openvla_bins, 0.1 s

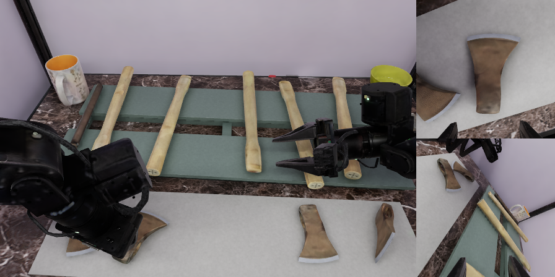R 136 25 575, -98 12 17, -14 -98 -12, 43. L -155 162 520, 9 52 85, 93 26 -26, 59. Camera 562, -1 -71 -70

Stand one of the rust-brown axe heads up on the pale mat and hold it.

121 132 127 133 120 120 115 130 133 136 128 129 127 157
